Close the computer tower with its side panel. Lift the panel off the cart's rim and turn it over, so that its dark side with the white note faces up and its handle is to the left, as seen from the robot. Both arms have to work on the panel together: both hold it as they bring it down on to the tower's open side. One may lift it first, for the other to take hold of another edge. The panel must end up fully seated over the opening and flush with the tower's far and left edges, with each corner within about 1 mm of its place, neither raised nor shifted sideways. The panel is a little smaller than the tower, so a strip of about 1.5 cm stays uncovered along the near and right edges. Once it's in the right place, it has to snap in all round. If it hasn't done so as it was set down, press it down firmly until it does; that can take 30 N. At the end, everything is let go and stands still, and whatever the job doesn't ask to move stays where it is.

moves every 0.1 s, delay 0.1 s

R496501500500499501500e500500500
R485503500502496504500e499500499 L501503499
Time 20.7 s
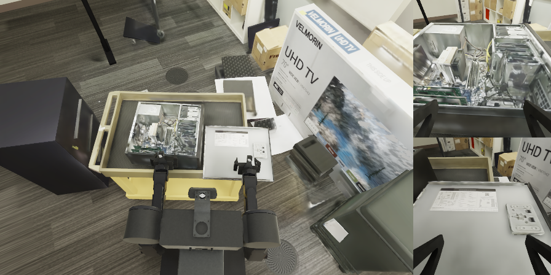C560 R555806395502540592600499498099e564799275 L441800400502534594600500498099e428800280

R471506499504493509500e499500497 L501503499
R454512495504489513500e498500495 L501502499
R443519489504486517500e497500493 L501502500
R437519484504486522500e497500492 L501502500
R435517479504487525500e496500491
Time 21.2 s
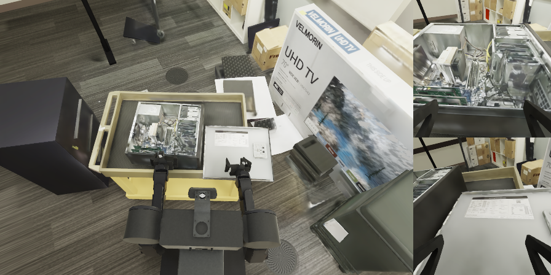C560 R533806394476523594595524518099e563799273 L441800400502534594600500498099e428800280

R433514474504489528500e494500491
R438513469502492532500e493500490
R443512465501494534500e492500489
R454513463499498534500e492500489
R464516464496502535500e492500489
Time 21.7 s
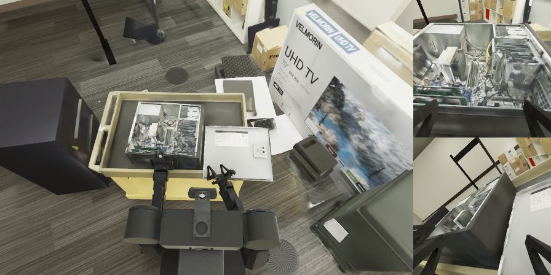C560 R508805383460494592569564534099e562799270 L441800400502534594600500498099e428800280

R473520464493505533500e492500489
R480525465490508531500e492500490
R488528465489510528500e492499490
R491532465488511524500e492499490
R495534468486512521500e492499491
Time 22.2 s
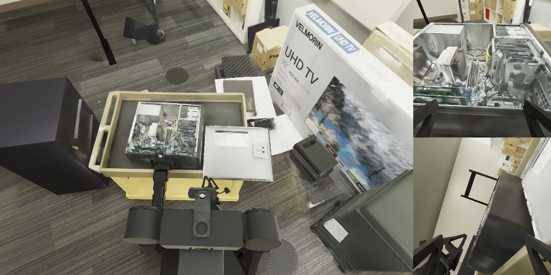C560 R501812367483483597525595521099e559799266 L441800400502534594600500498099e428800280

R496533470487510517500e493499492
R497528473489509513500e494499493
R498524479490507509500e495500495
R496516485493504505500e496500496
R496508493497502502500e496500498
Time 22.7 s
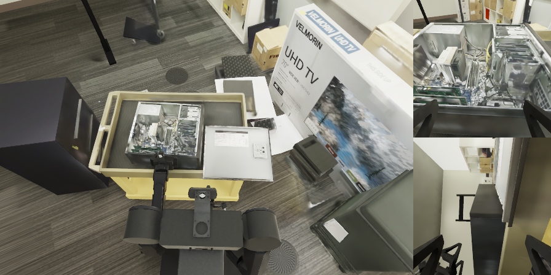C560 R501823356503497600502600503099e558798263 L441800400502534594600500498099e428800280

R496505496
R497505497
R497504498
R497504498
R497504498
R498503498
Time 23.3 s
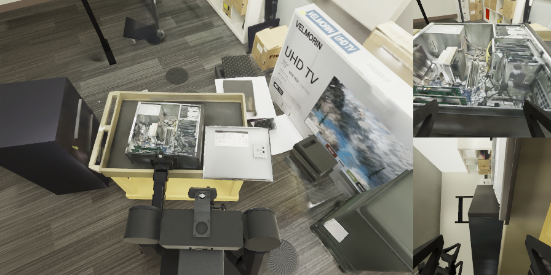C560 R501824355504498600501600502099e557798263 L441800400502534594600500498099e428800280

R499502498
R499502498
hold
hold
hold
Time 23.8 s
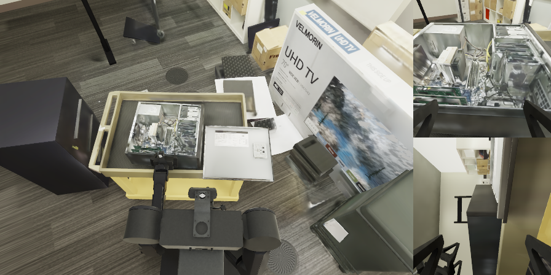C560 R500825354504499600501600501099e556798263 L441800400502534594600500498099e428800280

hold
R500506506
R500513512
R501520523499499499488
R502520532500500499488
R502514536501500499481
R502511535500500499488
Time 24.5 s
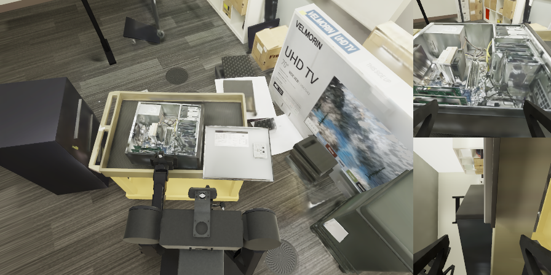C560 R500832361504501600499600499083e554800270 L441800400502534594600500498099e428800280

R504504527501500498494
R504501523501501499488
R503499521501501500488
R502498521501500499493e501501521
R502496520e503500521
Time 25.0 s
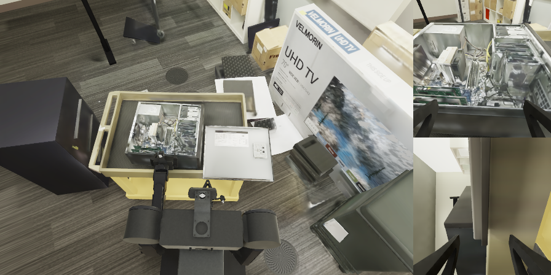C560 R501835371504502600499600498060e552801279 L441800400502534594600500498099e428800280

R501496517
R505499512
R506501511501500499488
R505499513501500499488
R505498515502500499494
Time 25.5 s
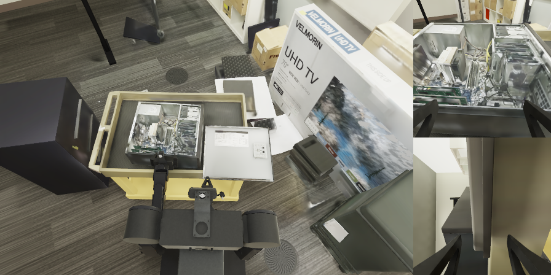C560 R500835376504502600499600498047e552801284 L441800400502534594600500498099e428800280

R504496512
R504498508501500499460
R503498506501500499460
R503497506501500499467
R503499506500500499484
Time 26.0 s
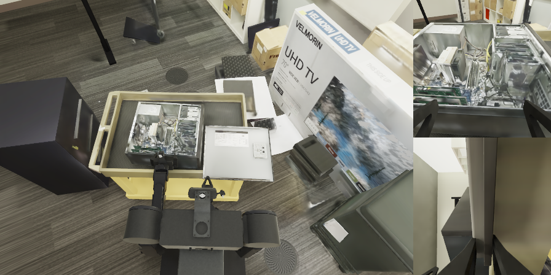C560 R500835378504501600499600499018e552801286 L441800400502534594600500498099e428800280

R503498506501501499484
R503498505501501499484
R503498505e504499506
R503498504e504499506
R502498503
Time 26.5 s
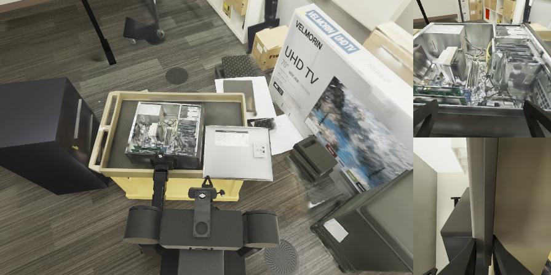C560 R500835379504501600500600499018e552801286 L441800400502534594600500498099e428800280

R502498501
R502498501
R502498501
R502498501
R500498501
hold
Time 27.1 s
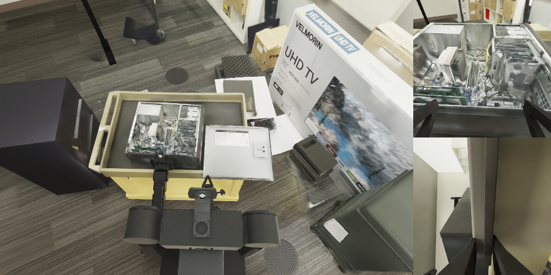C560 R501835379504501600500600499018e554801287 L441800400502534594600500498099e428800280

hold
R507499494500498500490
R513498487500496500490
R522498477500494500490
R522498471500494501490
R514498476499496502490
R509498478499496502490
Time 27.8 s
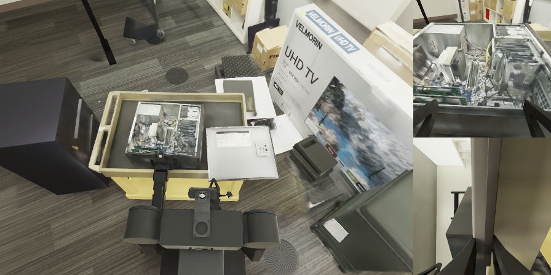C560 R510835373497500600503600500018e564799282 L441800400502534594600500498099e428800280

R507498479500496503490
R509500477499495502490
R508501480499496501490
R503499485
R500499486
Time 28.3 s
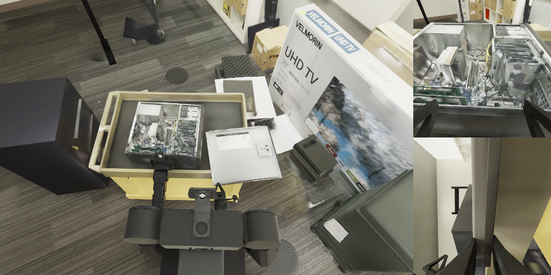C560 R516835367491500600502600500018e572797277 L441800400502534594600500498099e428800280

R500499487499498502490
R502499486499497502490
R502500487499498502490
R501500487499498501490
R500499486
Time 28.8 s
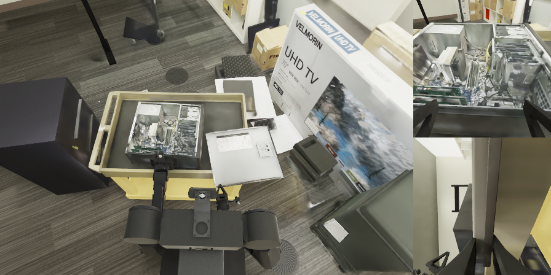C560 R519834364489500599502600500018e575796275 L441800400502534594600500498099e428800280

R500499488
R497500490499499502529
R495499492499499503529
R495499493499499502525
R495501492499499501506
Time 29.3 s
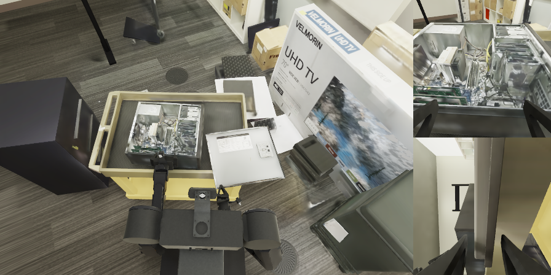C560 R520834363488500599502600500043e577795274 L441800400502534594600500498099e428800280

R496501492
R497502493
R497501496
R498500499
hold
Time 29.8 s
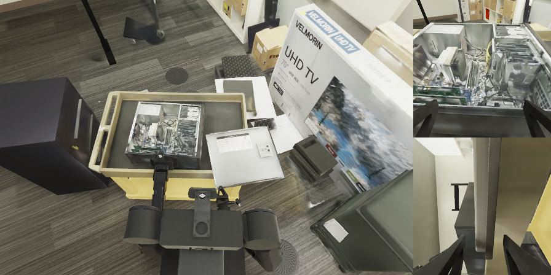C560 R519834361487501599501600499045e576795273 L441800400502534594600500498099e428800280

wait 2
R506500503500504501500
R514501506500508500500
R523502509500513500500
R528503511500516500500
R528505512500516499500
R526507510499515499500
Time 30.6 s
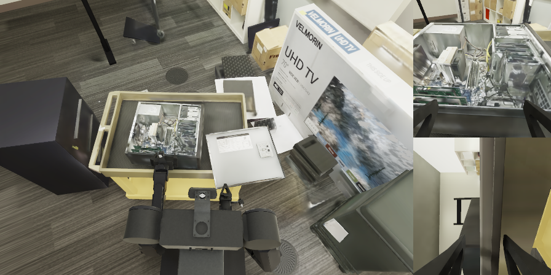C560 R527833365505499600500600501045e575796273 L441800400502534594600500498099e428800280

R519506508499511499500
R514504509500509499500
R513504511500508499500
R512503512500507499500
R511502511500507499500
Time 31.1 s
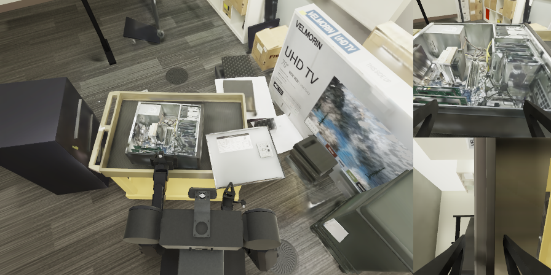C560 R536834368522499598500600501045e572797273 L441800400502534594600500498099e428800280

R509503509499506499500
R505503507499504499500
R505502508500504499500
R505502510500505499500
R505502512500505499500
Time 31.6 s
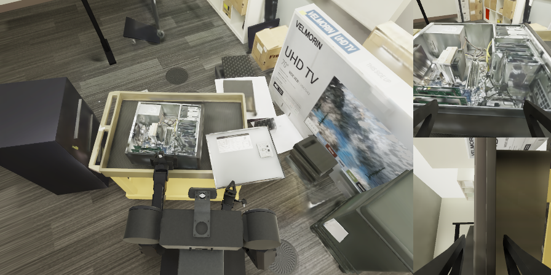C560 R538835369528500596500600500045e570797274 L441800400502534594600500498099e428800280

R504501510500503499500
R503502506500502499460
R502503503500501499460
R502503503500501499469
R501501504500501499484
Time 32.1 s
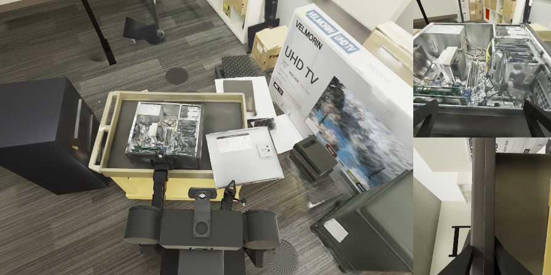C560 R539835371531500595501600500017e569798276 L441800400502534594600500498099e428800280

R501501504500501499484
R501501504500501500484
R502500503
R502501502
R502500501
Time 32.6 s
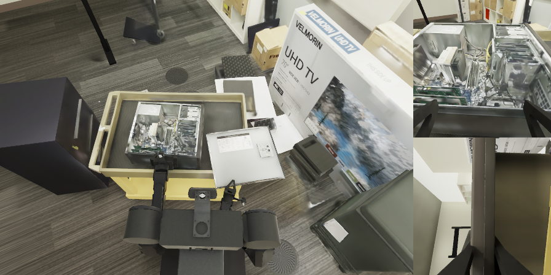C560 R539835372532499595501600500018e568798276 L441800400502534594600500498099e428800280

R502500501
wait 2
R502496500502500500490
R503492500504500500490
R504485500506500501490
R505478500509500502490
R507467500513500502490
R508457502517499502490
R507446507520498501490 L500500500500500500495
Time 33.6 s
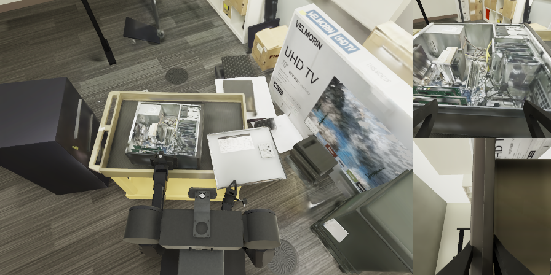C560 R542833370533493594500600507019e569798275 L441800400502534594600500498099e428800280

R505438511522498501490 L500500500500500500495
R503442511520498502490
R501440514519498501490
R501437516520497499490
R502430517522497497490
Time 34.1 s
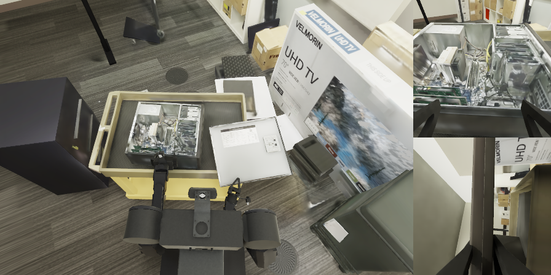C560 R545820371532476591503597525019e572797275 L441800400502534594600500498094e428800280

R501440515519497499490
R501440515518497500490
R502441513518497497490
R502434514520497495490
R501439513518497498490
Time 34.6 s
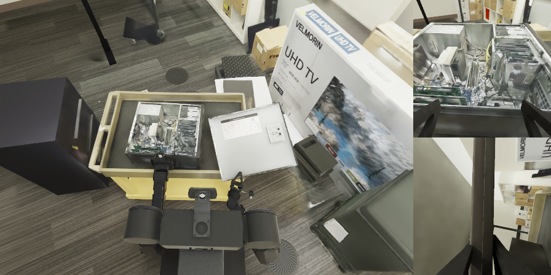C560 R547804376526457586511590542019e576796279 L441800400502534594600500498094e428800280

R501438513519497498490 L500500499500500500494
R500438511519497496490 L500500499500500500494
R500434513520496494490 L500501500
R501440510517497497490 L500501500
R501440509517498496490 L498500499500500498500
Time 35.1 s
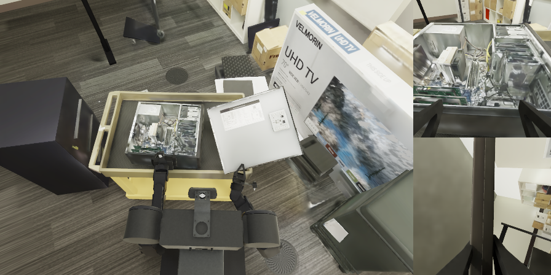C560 R548790382521442579517582555019e579795284 L441800400502534594600500498088e428800280

R500439508517499494490 L497498498501499496500
R500434510519498492490 L496498498501499495500
R501428511521499491490 L492498497501498492500
R502428511521501490490 L490496496502498491500
R501438507517502493490 L491496495502498493500
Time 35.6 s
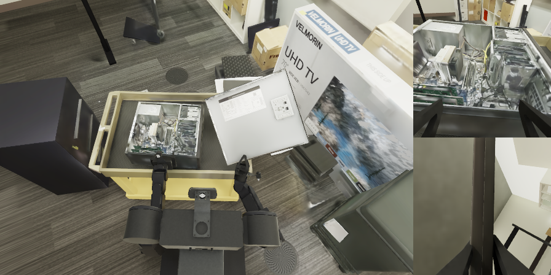C560 R549772389510427567532566568019e583793292 L439799400505532594599489499088e428800279

R501442506516504491490 L491496493502498491495
R500442505516506487490 L491495493502498488495
R500440507516508486490 L488495493502497488495
R502440506516509487490 L490495493502497487500
R502446502515510488490 L490495492502497487500
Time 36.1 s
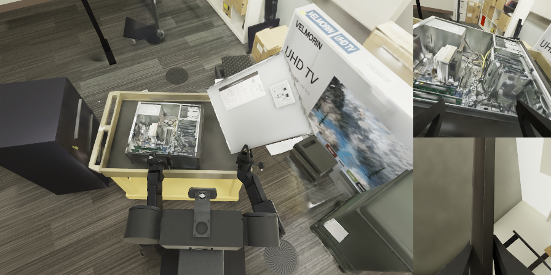C560 R550758397500418558556548567019e585791299 L435796399509528596595469500081e428800277

R501452500513511487490 L490495492502497487500
R499457499511512488490 L489495492502497488500
R499459499511513489490 L490495492502497488500
R497458498512512489490 L490496492502497487494
R495457498512512490490 L490496492502497487494
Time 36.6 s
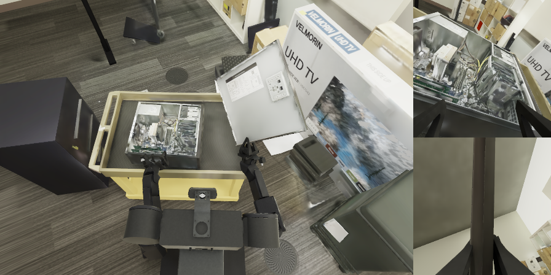C560 R551753402492417556580529553019e585790303 L432794397512523597587450501080e430800275

R492457498512512490490 L490496492502497488495
R489459498512512490490 L490496492502497488500e500499492
R485462498512511490490 L490495492502498487500e499499492
R485464499511512490490 L490495492502498489500
R487459499514513491490 L486495492502497489500
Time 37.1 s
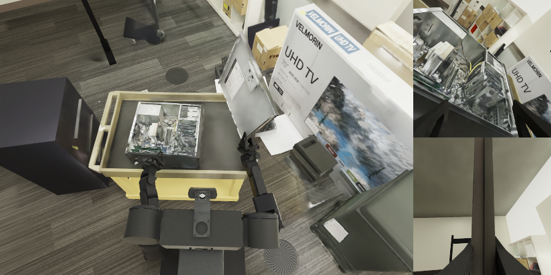C560 R548748407485418556595504532017e583790307 L429791395514516598573431501074e432800273

R483459500514512491490 L488495492502497488500
R478463500513511491490 L489496492501497488494
R476468502512512491490 L491496492502497487494e503499493
R474472504511512490490 L490495493502497487495e501499493
R472473505511512490490 L489496492501498489500
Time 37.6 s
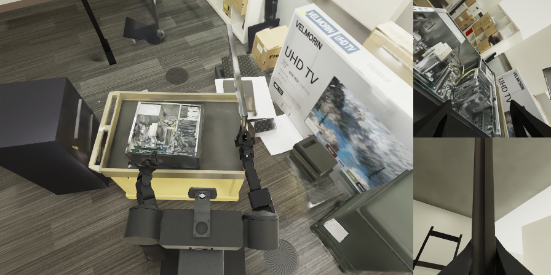C560 R541742412479417552597477503017e577790315 L424788393514509599553415500067e433800271

R470472504511512490490 L487494492502497489500
R468472502512511490490 L488494492503497488500
R467474500512511490490 L490495492502497487500
R469475498512511489490 L490495493502497487500e502499495
R470476497512511489490 L489492493503497488494e499499495
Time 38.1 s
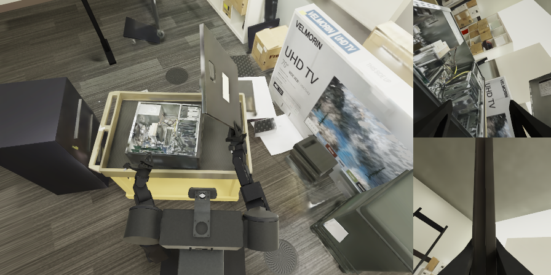C560 R529742417472419551588457479018e570789322 L419786391513503599535406499066e435800270

R469477495512510488490 L490494493502498489494
R468479493512509489490 L487495492502497489495
R468479492512509489490 L488494492502497489500
R468481491511509488490 L490493493502497487500e502499496
R468484490510509488490 L491493493503497487500e500499495
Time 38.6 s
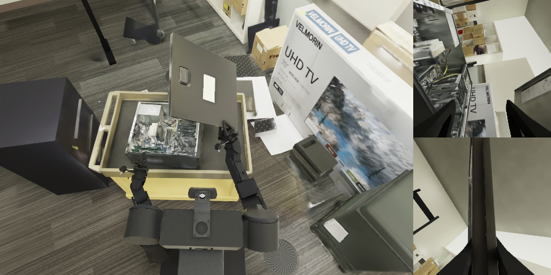C560 R514743419459424551563436456020e565788326 L415783389509497600510401496059e436800270

R469488488510509488482 L491493494502498491500
R471486485511508489478 L490497493501498493500
R476477482512509491476 L493497494501498496500
R474479481512509490477 L497498496
R469487479510507489484 L499499497e492498494
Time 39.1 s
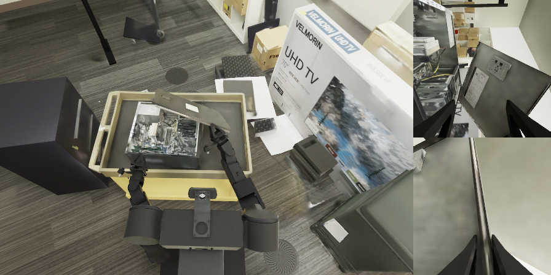C560 R500749418446435554530425440016e562789326 L412781388507494600500400494059e436800269

R467496479507507489485 L499499497e490498493
R466504479505506490486 L502502497
R461512479503505488487
R465514482501503491488 L500497500
R465522481498500494489
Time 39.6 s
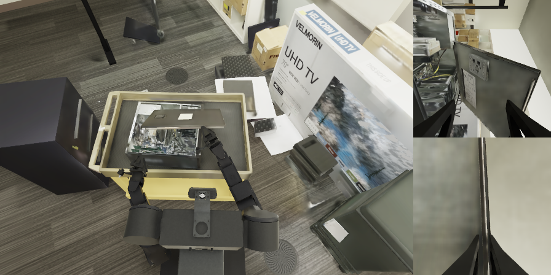C560 R491749414444440558505428431012e559791324 L412781387506494600499400494059e435799268

R463531482497500493489 Le490498496
R459538482495500492490 Le490498496
R466536486494498494490 L501502499
R470541489492498496490
R473545492492499496490e494503495
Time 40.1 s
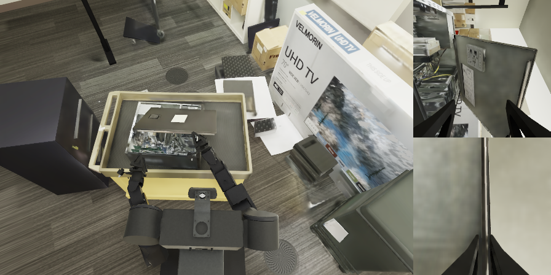C560 R480755409442443559497429429013e554793321 L412781387506494600499400494059e433799267

R471549491490499496490e494502496
R474549492490498495490
R482540494492498496490
R484535495493499497490 Le494499498
R485532495493499497490 Le493498498
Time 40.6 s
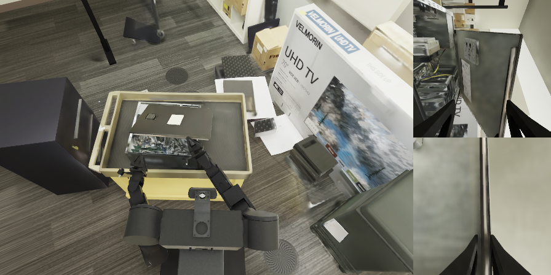C560 R472765407442447562497426433015e551793321 L412781387505494600498400494059e432799267

R485531494493499497490e499501499
R487529494494499498490e501500500
R488527494495498497490
R492522496495499498490
R492520497495499498490
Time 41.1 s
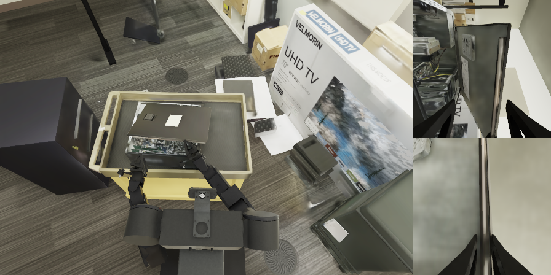C560 R468771406441450563496423436017e550793322 L412781387506494600499400494059e431799266

R492520497495499498490e501499502
R492517497496499498490e501499502
R494514497497499498490
R497510498
R497509498
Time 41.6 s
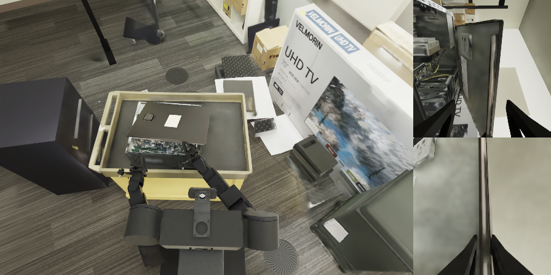C560 R467774405441452565496422438017e550793322 L412781387506494600499400494059e430798266

R497508497
R497507498
R497507497
R497507497
R497507497 L500498506496501501500
R497507497 L500495512492501501500
R497507497 L500483520489501503493
R497507497 L502472526489501503493
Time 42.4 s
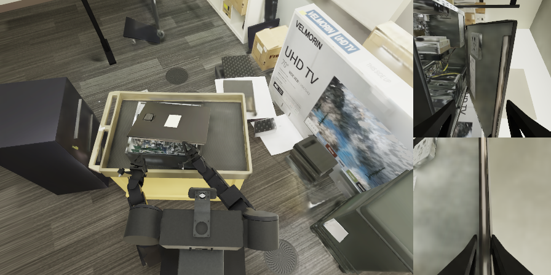C560 R467774406441452565496421438017e550793322 L412784390507510599498401511055e426798272

R497507497 L502467528490501504494
R497507497 L502471527489501504500
R497507497 L502476532488501503495
R497507497 L501478534489501503500
R497507497 L501483525495501502500
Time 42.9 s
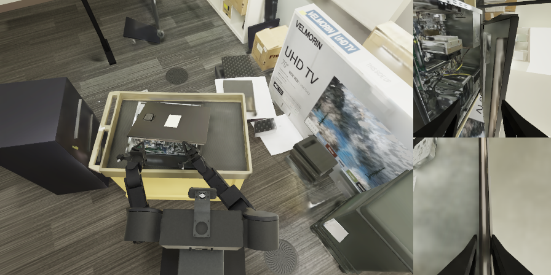C560 R467774406441452565496421438017e550793322 L413776402508533594502406533047e415796292

R497507497 L499497520498500501500
R497507497 L499512517496499500500
R497507497 L500513519496499499500
R497507497 L500504518
R497507497 L499505514
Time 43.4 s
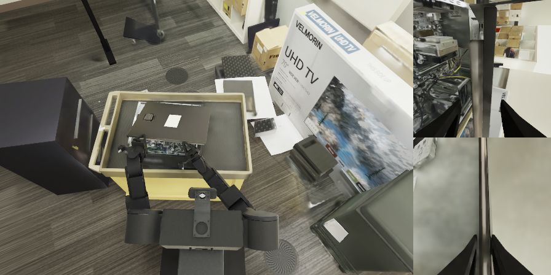C560 R467774406441452565496421438017e550793322 L414774411508537593504407537046e411793304

R497507497 L500506511498500500500
R497507497 L500504508
R497507497 L500502508499500500494
R497507497 L499502509500499500494
R497507497 L499505510e506500508
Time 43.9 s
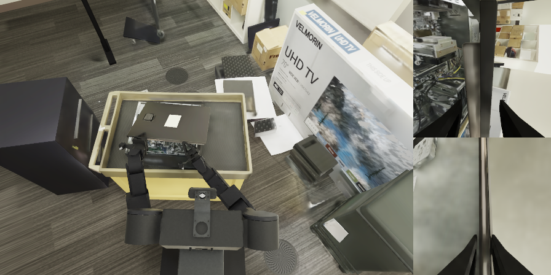C560 R467774406441452565496421438017e550793322 L414775414508538592504408538041e411793307

R497507497 L499504510
R497507497 L501503507499500498461
R497507497 L503502505499500498461
R497507497 L503501504500500499475
R497507497 L503501503500500499484
